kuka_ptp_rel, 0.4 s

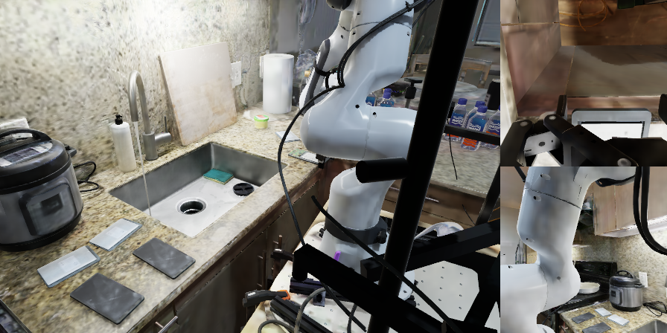R joints -78 23 9 -134 -8 157 -54, 189 -476 -2, 0 1 -100, 13 99 1, 89. Camera -89 639 577, 42 -78 -47, -88 -48 0

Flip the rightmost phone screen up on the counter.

PTP_REL {A1 0.28, A2 0.11, A3 -0.22, A4 0.03, A5 0.15, A6 0.10, A7 -0.07}
GRIP(88.5)
